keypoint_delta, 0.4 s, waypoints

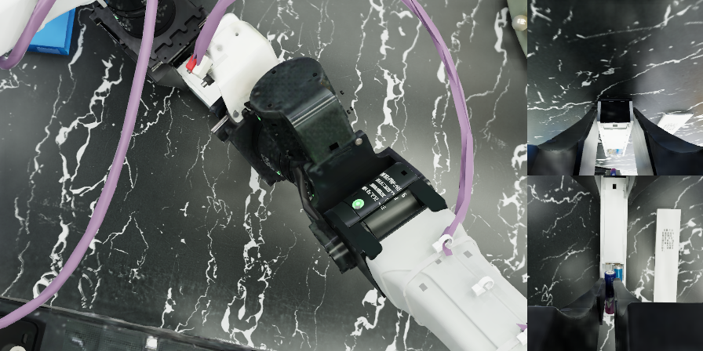R -13 702 149, -51 70 50, 70 -1 71, 9. L -83 752 221, 9 99 -9, 71 0 71, 28. Camera 767, 0 99 13, 100 0 0

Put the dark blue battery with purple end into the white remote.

R493509503509499510496500496 L498516499481502489495499504
